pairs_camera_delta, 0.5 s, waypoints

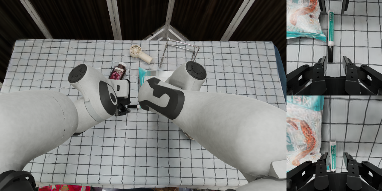R 58 43 844, -29 35 89, 0 93 -37, 34. L -72 45 842, 37 34 87, 0 93 -37, 34. Camera 857, 1 -37 -93

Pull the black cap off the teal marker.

R: position x=-11 y=+11 z=+33 rotation rx=+0.2 ry=+0.0 rz=+0.1 grip=+1 | L: position x=+13 y=+10 z=+34 rotation rx=+0.2 ry=-0.1 rz=+0.0 grip=+1
